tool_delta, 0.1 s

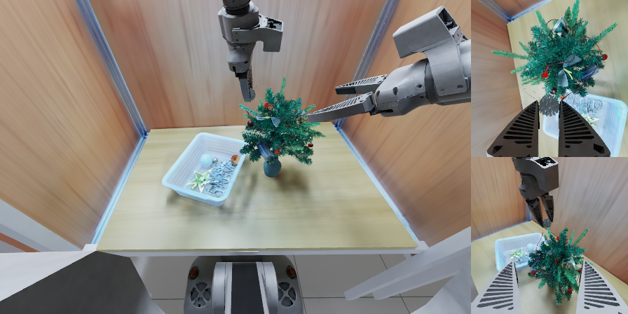R 214 228 406, -52 57 63, 69 -14 71, 119. L 39 282 573, 14 94 31, -15 33 -93, 38. Base. Head 0 45. Camera 679, -1 71 71, 100 1 0

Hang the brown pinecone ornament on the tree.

R500500500500500500500 L501500519500501500489 B500500500 E500500
